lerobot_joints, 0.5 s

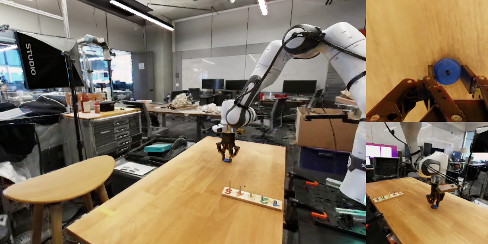R joints -22 35 4 -120 -6 156 -92, 544 -168 15, 0 0 -100, -98 18 0, 37. Camera 253 824 443, 50 -84 -20, -86 -51 0
{"j1.pos": -22.0, "j2.pos": 35.4, "j3.pos": 4.4, "j4.pos": -120.3, "j5.pos": -5.7, "j6.pos": 155.9, "j7.pos": -92.5, "grip.pos": 45}

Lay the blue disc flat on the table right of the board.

{"j1.pos": -22.2, "j2.pos": 33.6, "j3.pos": 4.6, "j4.pos": -121.1, "j5.pos": -5.6, "j6.pos": 154.8, "j7.pos": -92.5, "grip.pos": 93}
